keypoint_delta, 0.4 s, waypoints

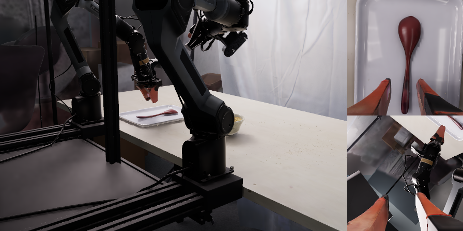R 70 52 1116, -33 19 93, -65 66 -37, 35. L -80 301 1384, 23 96 19, 62 1 -78, 30. Camera 377, 0 26 97, 100 0 0

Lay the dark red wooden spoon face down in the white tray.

R500500500497503498503497502 L502495499506498495502499503
